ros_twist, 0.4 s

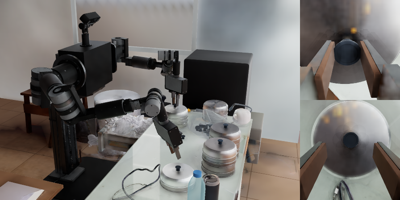R 692 -509 148, 24 24 -94, 71 -71 -1, 44. L 521 99 135, 0 0 -100, 88 -48 0, 23. Camera 1021 -1742 852, -32 88 -34, 94 34 0

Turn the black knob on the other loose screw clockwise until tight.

right_twist: {linear: {x: 0.000, y: 0.000, z: 0.000}, angular: {x: 0.00, y: 0.00, z: 0.00}}
right_gripper: {position: 0.044}
left_twist: {linear: {x: 0.001, y: 0.002, z: -0.007}, angular: {x: 0.00, y: 0.00, z: 0.00}}
left_gripper: {position: 0.000}
